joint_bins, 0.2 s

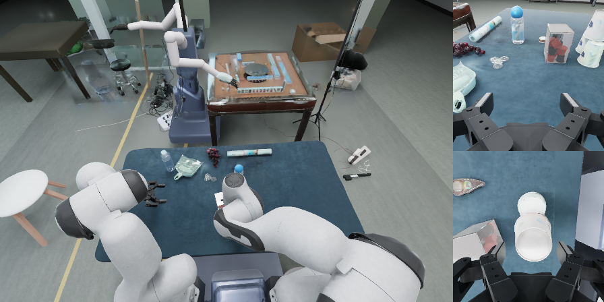R joints 20 -18 23 -156 10 140 75, 291 5 186, 1 0 -100, -100 -6 -1, 67. L joints 25 22 16 -130 -60 99 110, 428 376 132, 26 -84 -47, -96 -29 0, 85. Camera -67 17 1117, 63 2 -78, 1 -100 -2

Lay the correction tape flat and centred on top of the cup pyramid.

120 129 127 135 125 121 143 203 128 128 128 128 128 128 128 254
